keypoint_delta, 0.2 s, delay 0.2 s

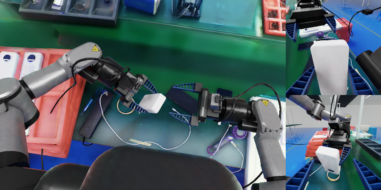R 112 689 150, -98 0 17, 17 -1 98, 90. L 27 737 154, 77 42 -48, -54 1 -84, 71. Camera 948, 0 97 24, 100 0 0

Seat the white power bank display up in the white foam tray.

R498501500502503500497503492 L478494486570445567506445507
